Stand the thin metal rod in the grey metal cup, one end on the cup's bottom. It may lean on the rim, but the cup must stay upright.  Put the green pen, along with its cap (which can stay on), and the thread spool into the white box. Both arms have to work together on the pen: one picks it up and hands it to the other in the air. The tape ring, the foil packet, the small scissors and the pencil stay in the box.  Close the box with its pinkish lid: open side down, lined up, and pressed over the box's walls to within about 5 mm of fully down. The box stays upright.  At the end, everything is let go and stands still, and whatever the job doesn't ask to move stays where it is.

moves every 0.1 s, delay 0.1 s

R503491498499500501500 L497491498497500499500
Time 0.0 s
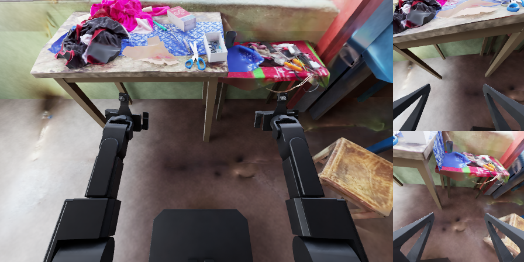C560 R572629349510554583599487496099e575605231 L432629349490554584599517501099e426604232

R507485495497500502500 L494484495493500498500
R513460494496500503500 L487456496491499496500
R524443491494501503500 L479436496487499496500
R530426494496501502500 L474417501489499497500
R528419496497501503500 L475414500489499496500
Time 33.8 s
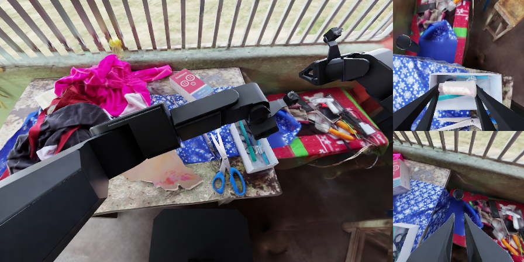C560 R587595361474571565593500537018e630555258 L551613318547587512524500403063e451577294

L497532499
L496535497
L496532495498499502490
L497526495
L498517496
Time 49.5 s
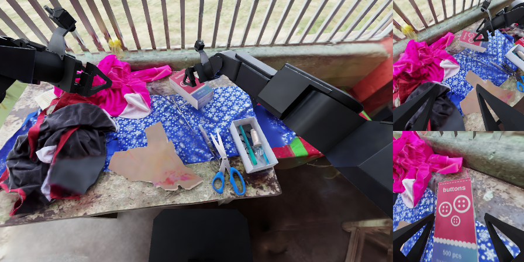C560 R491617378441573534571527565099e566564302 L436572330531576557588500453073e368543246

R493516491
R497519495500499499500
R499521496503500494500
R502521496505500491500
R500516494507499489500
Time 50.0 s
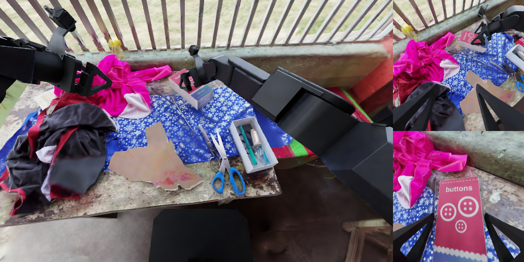C560 R490622378445574538572519566099e564566302 L436572330531576557588500453073e368543246

R500513494509499487500
R494507491508498491500
R495507490505498495500
R497508491501498498500
R500509493
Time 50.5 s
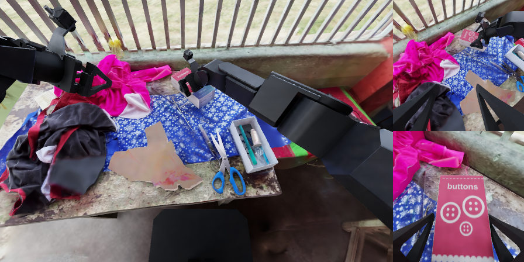C560 R489623378456576548574500567099e563566301 L436572330531576557588500453073e368543246

R502508494
R502508494
R502507494499499499479
R502506495499499499479
R501498497499500500489
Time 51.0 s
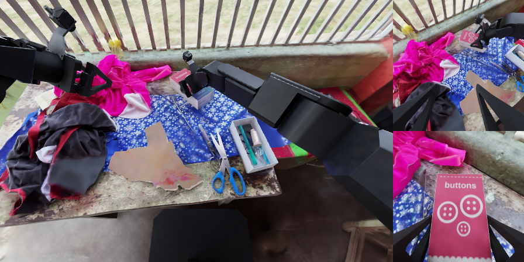C560 R489624378456576548573500568089e564566301 L436572330531576557588500453073e368543246

R502493498500500500490
R504478495500500501490
R510466493500502501490
R522458485501504503490e538510486
R527455476501505505490e543515479
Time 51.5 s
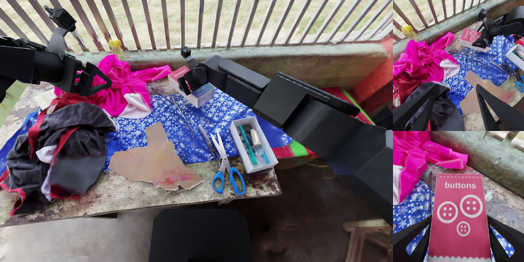C560 R491614374458578547575500566089e571568298 L436572330531576557588500453073e368543246

R533467463502507507490
R538476456502509507490
R544484449501510508490
R545487447501511508490
R546487447502512507490
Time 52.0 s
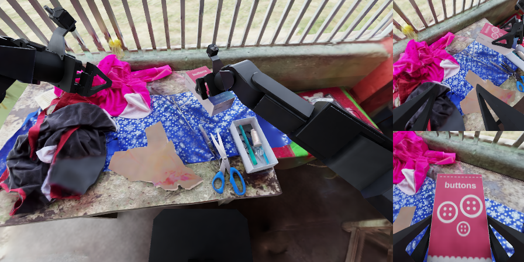C560 R511605353460574555586510549089e592578281 L436572330531576557588500453073e368543246

R544486447502511508490
R544487447502509507490
R546489449501509505490e537507441
R546491451501507503490e537500440
R544493452501505504490
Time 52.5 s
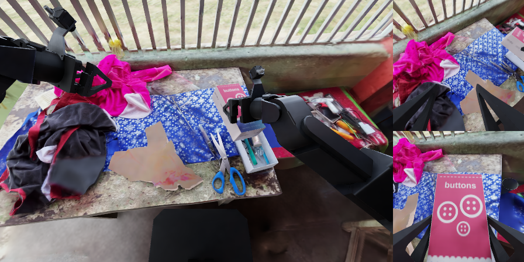C560 R532603327463570562592520533089e611582254 L436572330531576557588500453073e368543246

R546495454501503502490
R547497455501503500490
R535503465501503500490
R523510474
R510516489
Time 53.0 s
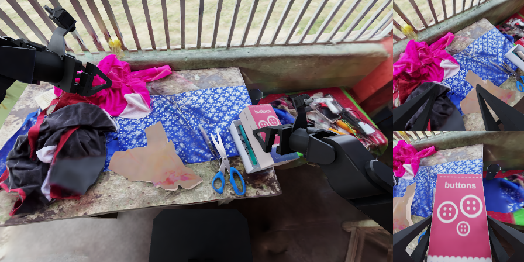C560 R550605309464567565593523528089e625576231 L436572330531576557588500452073e368543246

R506521497
R503518502e495507495
R504519500e495507495
R499510500
R501503502
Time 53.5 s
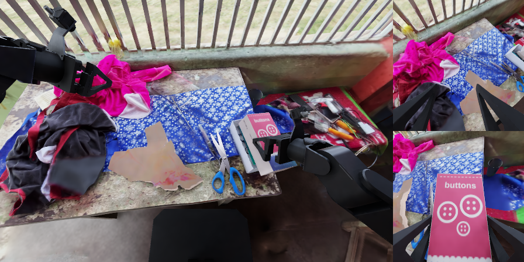C560 R550612308464568564593522528089e625576227 L436572330531576557588500453073e368543246

R501500501
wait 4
R501497505500501501490
R501493510501502501490
R497494511
R492496512
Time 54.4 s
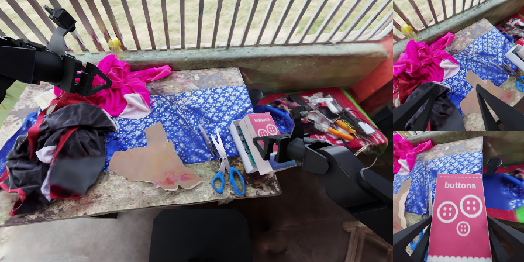C560 R550611309465568565594523527089e623578227 L436572330531576557588500453073e368543246

R490497511
R489499508501500499490
R489499506500500497490
R487499506500499496490
R489498506502499495490
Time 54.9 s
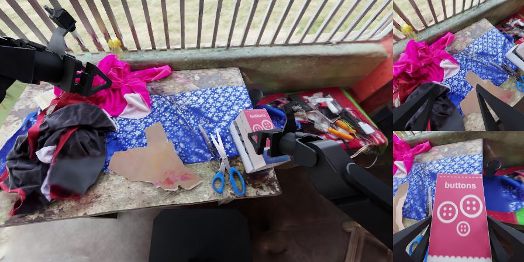C560 R547611313469568566595518526089e619582232 L436572330531576557588500453073e368543246

R491499504502499494490
R491501502501499494490
R492500502501500493490
R492501502501500493490
R492501502501499494490
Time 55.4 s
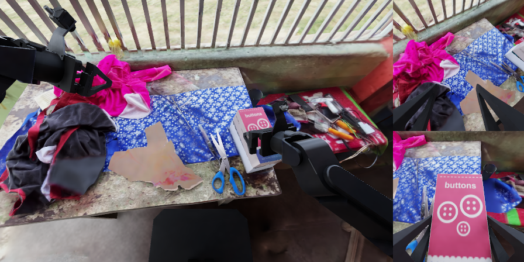C560 R545612313479571568597505525089e616585237 L436572330531576557588500453073e368543246

R494502503499499495490
R495503504498499497490
R497502506498499498490
R498503505497499498490
R499502504
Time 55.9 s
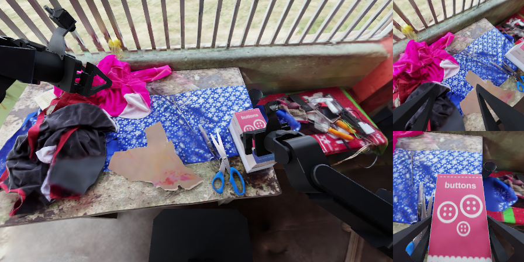C560 R544614314484575564597500525089e613586241 L436572330531576557588500453073e368543246

R498501503499500500490
R499506500
R499509500
R500514498
R500516497
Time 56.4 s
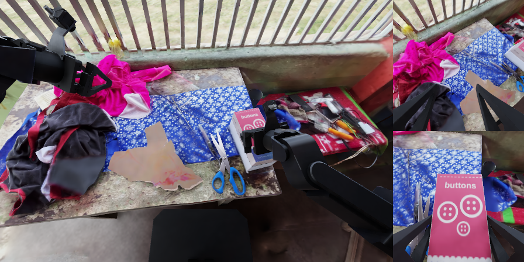C560 R544616316484574566597499524089e613586242 L436572330531576557588500453073e368543246

R500519495497499500490
R499519495497499500490
R499518496
R498519496e495506493
R498514495
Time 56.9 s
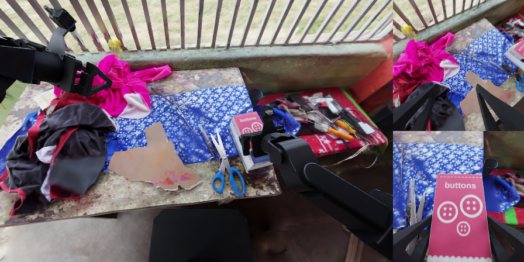C560 R544623315484575565597499526089e613587240 L436572330531576557588500453073e368543246

R499508496
R500505496
R499505496
R499505496
R499505496
R500505496
R500505497
R500504497
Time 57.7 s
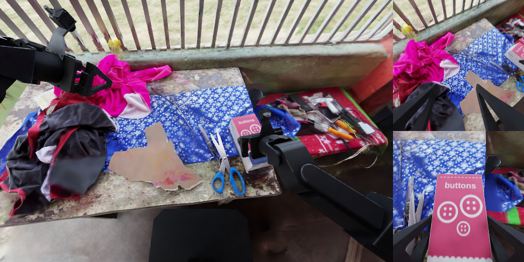C560 R544624315484575565597500525089e612588239 L436572330531576557588500453073e368543246

R500503498
R500503498
R500503498
R500503498
R500503498
R500502498
R500502499
R500502499
R500502499
R500502499
R500502499
R500502499
R500502499
R500501499499500500514
R500501499499500500512
R500499499500500500509
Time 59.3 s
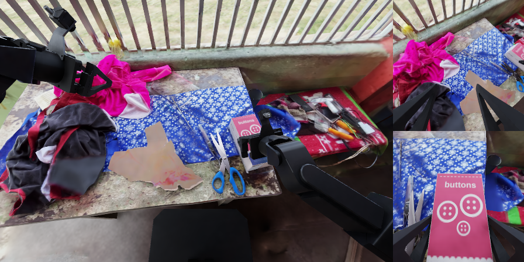C560 R544627313484577562597500525098e612588239 L436572330531576557588500453073e368543246

R499487506503500501500
R499477507504500501500
R499469508504500500500
R498452510505499501500
R498439512506499501500
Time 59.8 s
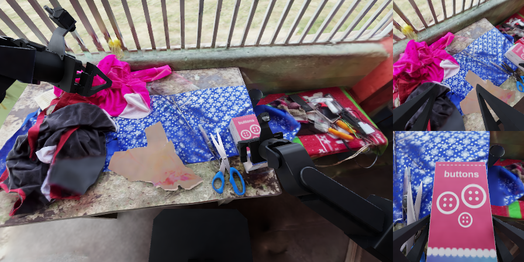C560 R544625310485581557597501524099e611588241 L436572330531576557588500453073e368543246

R489432521507498500500
R482436525505497500500
R464448535502496499500
R447458539499495499500
R440465544497495499500
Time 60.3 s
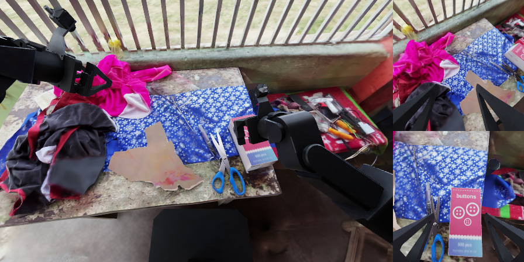C560 R531604319484585551596500529099e603583262 L436572330531576557588500453073e368543246

R447470545496496497500
R450471545496496496500
R454467548499494492500
R449472541493494495500e453438560
R450476537490493494500e450440549
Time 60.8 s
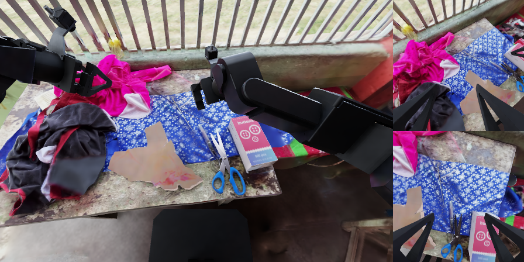C560 R503597334485594531592502539099e580563297 L436572330531576557588500453073e368543246

R459472544492495492460
R460472544490496493460
R461481537490496494460e448452521
R466483537494498495462
R478487530497500496478
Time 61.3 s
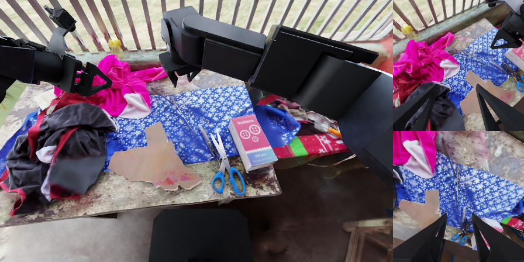C560 R482591349494599508586501551033e557543311 L436572330531576557588500453073e368543246

R486489522499501498493
R495488514e490477504
R499486510e498479504
R502483510505500499500
R501486507504500500500
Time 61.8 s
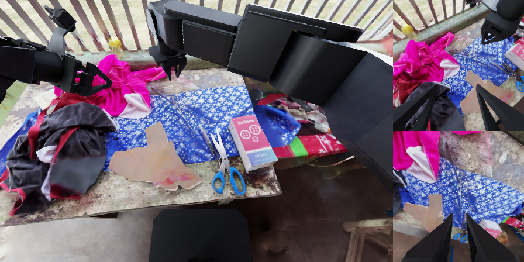C560 R478591352496600504587502550025e547536313 L436572330531576557588500453073e368543246

R500487507503500501500
R500487507503499501500
R500489506503500500500
R501493504
R500497501
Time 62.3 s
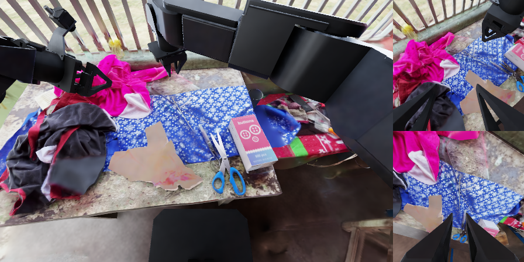C560 R478589354496600506587500550025e547535313 L436572330531576557588500453073e368544245

hold
R500506500e501507500 L500508500e500507500
R501513501e501514500 L500514500e500514500
R499519498e502519500 L500520500e500519501
R499526495497500501500e501524501 L499519502e498520503
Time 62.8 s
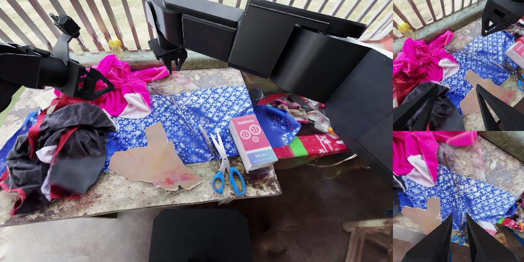C560 R479589356497599510587498550025e547536313 L437576329531576556587500451073e368546245

R498527494497500501500e501524502 L497518502e496520504
R497524494e500523504 L498519502e495521505
R497528499e500529504 L497523504e495527505
R499537499e500538503 L497533502e495535504
R498541497e500541503 L497537501e495539504
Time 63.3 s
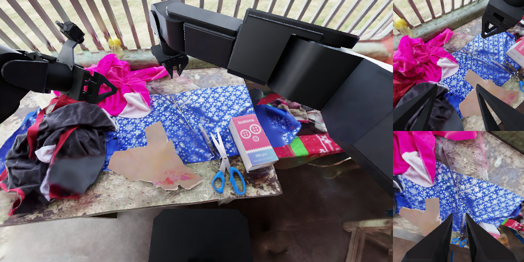C559 R481590355497600509587499550025e549538312 L438576329531576557588500452073e371547244

R496545494e500544504 L498540501e495542505
R496546494e500545504 L498540502e494542507
R496537494e500538505 L498532502e493535508
R495529494e500530506 L497525502e492529508
R495531495e500533507 L498527502e492532508
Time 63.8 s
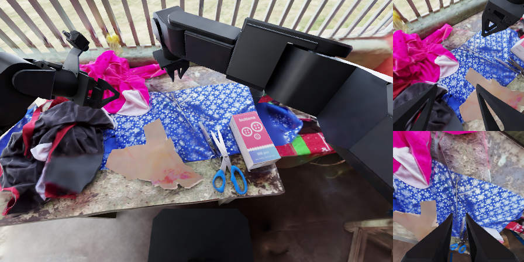C560 R482595357497600508587499549025e550541313 L439581330531576556588499452073e372550245

R495530495e500531506 L498525502e492530508
R495534495e500535506 L498529502e492533508
R495530495e500532506 L497525502e492530508
R495533495e500535507 L498529502e492534508
R495530495e500532507 L497526503e492531508
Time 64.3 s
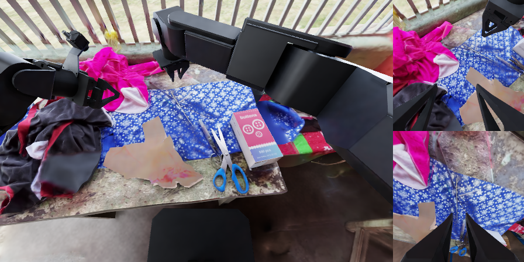C560 R483595354497600508587499550025e551541310 L440581327531576556588499452073e373551242

R495527495e500529507 L498523502e492528509
R495531495e500533507 L498527502e492532508
R495531495e500531506 L498525502e492530508
R495528495e500529506 L498523502e492527508
R495525495e500527506 L497521502e492525508
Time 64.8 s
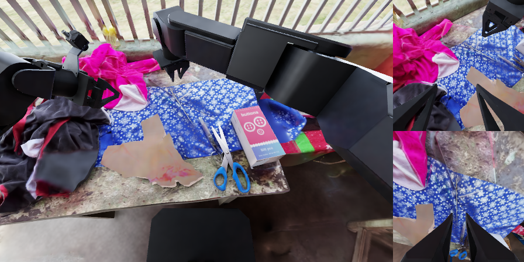C561 R481594352496600508587499550025e548540309 L438580326531576556588499452073e371549240

R495525495e500526506 L498519502e492524508
R496523496e501524506 L497517502e492522508
R497521497e501523506 L497517502e492522507
R496521497e501523505 L498517502e493522507
R497523497e501523505 L499517501e493522506
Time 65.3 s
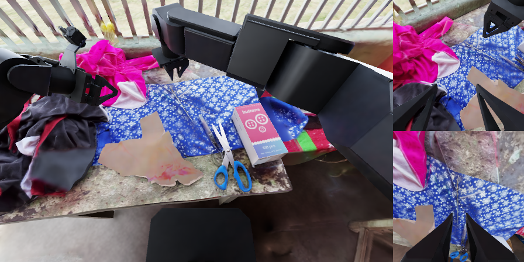C560 R482592356496600508587500549025e550539312 L439578331532577556588499452073e371548246

R498523497e501523504 L499517500e494521505
R498523497e501523504 L499517500e494520505
R498523497e501523504 L500517500e495520505
R499523497e501523503 L500516501e495521504
R499522497e501522503 L500516500e496521503
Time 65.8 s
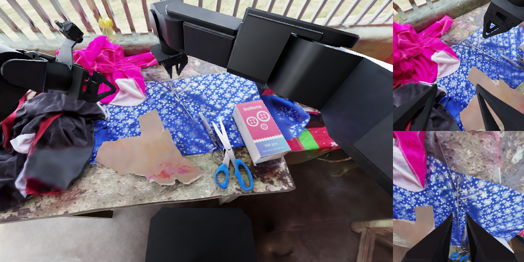C560 R485589357497599510587498550025e553536312 L442575331530576557588501452073e374546246

R498519492497501501500e501518503 L501514498e495516505
R497512494e501511505 L499505502e493508507
R499511501e501513505 L494505506504500503500e493511505
R498515495e501515504 L500513498e494514504
R498514494497500500500e501513505 L500508500e493510507
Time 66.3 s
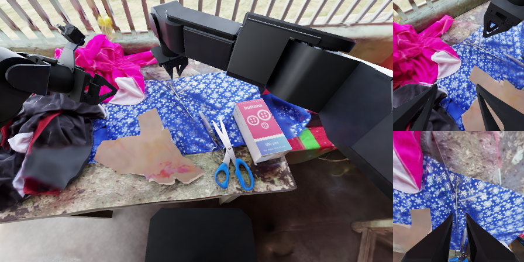C560 R481589350495600507587501549025e550535307 L440575324532577555588497453073e372545239

R500514501e501515504 L496506505503500502500e494512505
R497515495497500501500e501515504 L499512498e494513504
R496513493497500501500e501512505 L500508500e493509507
R499513500e501514504 L495505505504500503500e494511505
R497513495e501513504 L499510498e494512504
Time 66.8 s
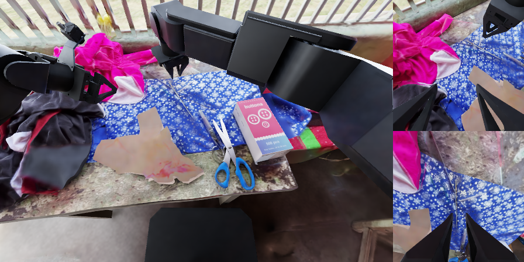C560 R482589351497599510587498549025e550535307 L438574325530576558588501453073e372544240

R496510493e501509505 L501505500e494507507
R496507495e501507505 L500503501e493505507
R496507495e501507505 L499502501e493505507
R496506495e501507505 L499501501e493505507
R496506495e501507505 L499501501e493505507
R497505496e501505506 L499502501e493505507
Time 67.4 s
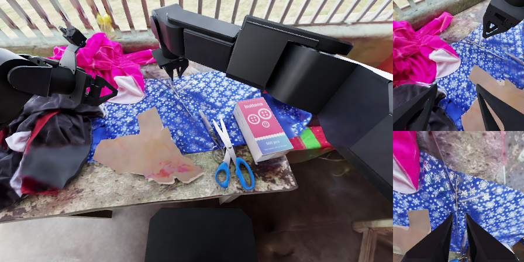C560 R481590350496600508587499550025e550536307 L439575325530576557588501452073e372545239

R499503498e502504506 L499502501e493505507
R500502499e503503506 Le493505507
Re503503506 Le493505507
Re503503506 Le493505507
Re503503506 Le493505507
Re503503506 Le493505507
Re503503506 Le493505507
Re503503506 Le493505507
R500506499
R500510499
R500520498
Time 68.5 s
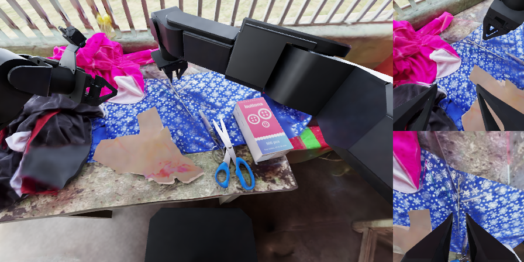C560 R481592349496600507587500550025e549537307 L438575325530576557588501453073e372545239

R501528499e496502500
R501531499e495500500
R506526504502501497500
R503517505
R501517500
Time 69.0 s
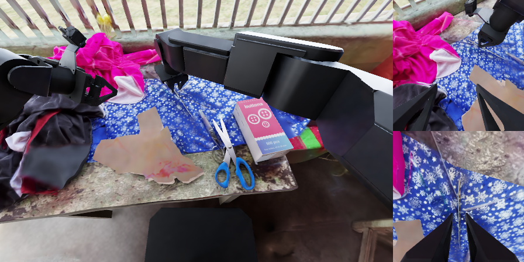C560 R481604349495600508587501549025e548539306 L438575325530576557588501453073e372545239

R500512500e495498501
R500507501e496493502
R503506501501499497500
R503506501
R503506501
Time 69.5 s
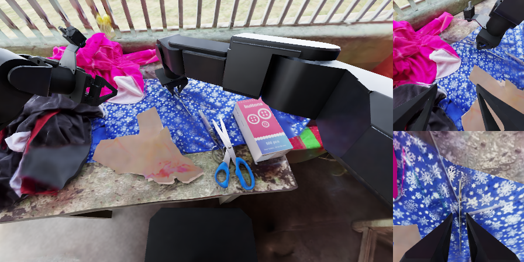C560 R480606349494600507587501549026e546539306 L438575325530576557588501453073e372545239

R503506501
R503506501
R503506501
R503505501501500499474
R503505501501500499474
R503504500500499499488
R504503500
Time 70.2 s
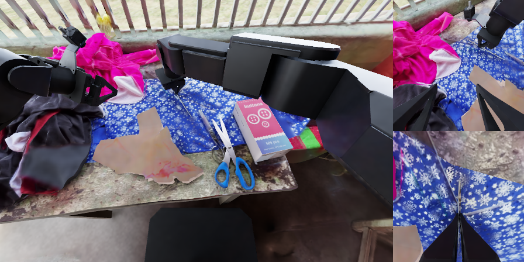C560 R480606349495600507587501549003e546538306 L438575325530576557588501453073e372545239

R504502500
R504500500
R504492501e502487504
R504484502e503481505
R505469504503499497498
R505454506
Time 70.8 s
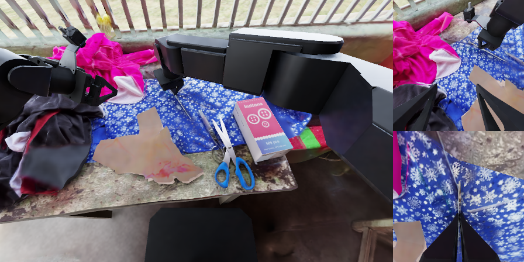C560 R479602347496600505587502549003e547534307 L438575325530576557588501453073e372545239

R510447511505499501498
R517449514506501502498
R537458522512504504498e543469505
R550465528518504505498e557475501
R568471532521505504498
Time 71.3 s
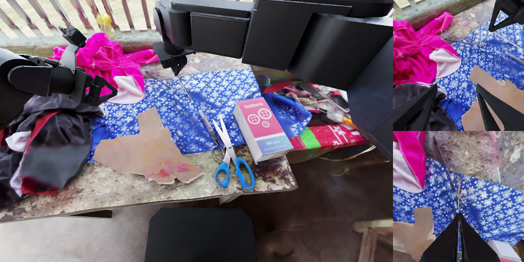C560 R488582353490598519588499547003e560523308 L438575325530576557588501453073e372545239

R570477531522505506498
R568477528522505506498
R566478527522506507498
R565483525522505507498
R568485525521506507498e557522472
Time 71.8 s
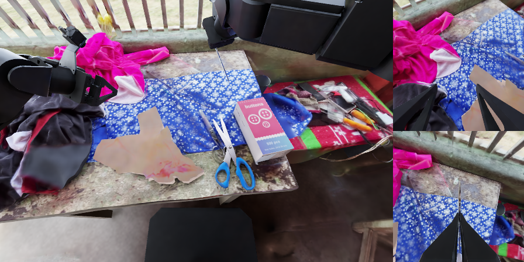C560 R520570370483579559593493536002e590524302 L438575325530576557588501453073e372545239

R568493525520507507498e550528470
R564502525520507508498
R561517522520507506498
R562526523520508506498
R565534523519509505498
